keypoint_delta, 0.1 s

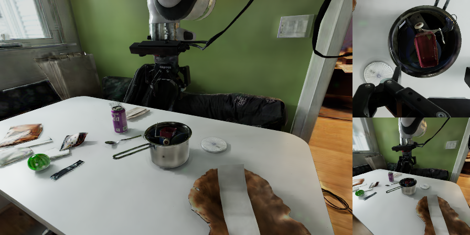R -32 195 569, 0 100 -1, -91 0 41, 87. Camera 434, -1 43 90, 100 3 0

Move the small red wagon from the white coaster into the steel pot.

done
